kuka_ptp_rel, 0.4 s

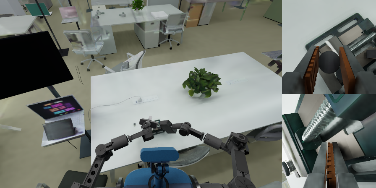R joints 8 63 -78 -88 -37 -109, 515 -100 40, 32 63 -71, -31 -63 -71, 0. L joints -24 108 -51 -62 68 -55, 530 -17 121, 55 -20 -81, -34 -94 1, 18. Camera -41 78 1137, 67 -2 -75, -3 -100 0

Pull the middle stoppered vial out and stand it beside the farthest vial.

L: PTP_REL {A1 2.89, A2 -5.06, A3 -7.10, A4 4.42, A5 3.49, A6 -6.27}
L: GRIP(0.0)
